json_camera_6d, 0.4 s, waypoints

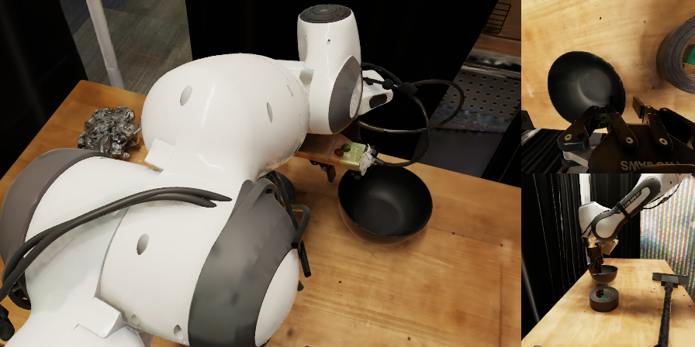R 149 9 945, 18 67 72, -87 -22 43, 34. Camera 834, 0 -61 -79
{"arm": {"position": [0.149, 0.009, 0.945], "rotation": [-0.449, 0.708, -0.545, -0.874, -0.223, 0.431], "gripper": 0.034}}

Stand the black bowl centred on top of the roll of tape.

{"arm": {"position": [0.153, 0.024, 0.960], "rotation": [-0.449, 0.707, -0.547, -0.875, -0.223, 0.430], "gripper": 0.031}}
